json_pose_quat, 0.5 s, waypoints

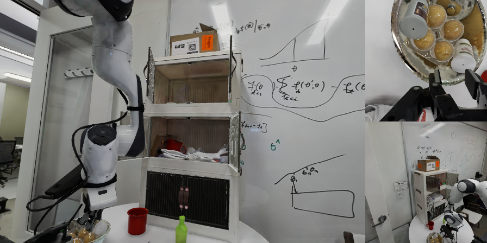R 447 91 131, 32 39 -86, 88 20 42, 37. Camera 3 -410 423, 91 41 8, 41 -91 4
{"arm": {"position": [0.447, 0.091, 0.131], "rotation": [0.015, 0.574, 0.776, 0.263], "gripper": 0.037}}

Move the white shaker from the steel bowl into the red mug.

{"arm": {"position": [0.473, 0.108, 0.154], "rotation": [0.000, 0.747, 0.627, 0.222]}}
